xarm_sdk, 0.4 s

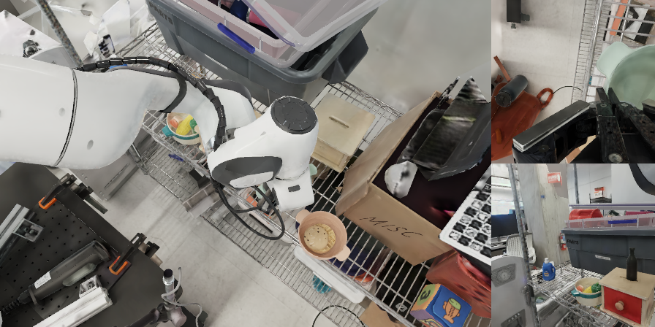R 627 -313 132, -2 2 -100, 98 18 -1, 5. Camera 365 -455 891, 34 30 -89, 64 -77 -1
arm.set_servo_cartesian([627.3, -313.2, 131.7, -179.2, -1.1, 100.1])
arm.set_gripper_position(44)

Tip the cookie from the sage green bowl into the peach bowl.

arm.set_servo_cartesian([641.8, -245.8, 65.4, -186.9, -29.6, 102.7])
arm.set_gripper_position(0)
